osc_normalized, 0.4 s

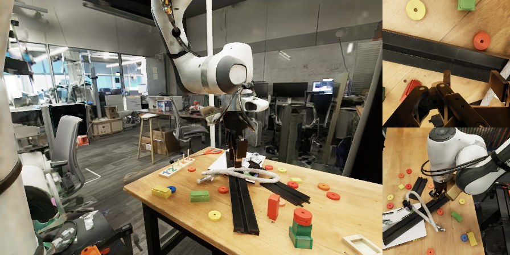R 544 57 133, 2 3 -100, 57 82 3, 49. Camera 78 -290 375, 63 75 -22, 76 -65 -3

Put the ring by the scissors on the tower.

[0.024, 0.193, -0.309, 0.002, 0.012, -0.176, -0.23]
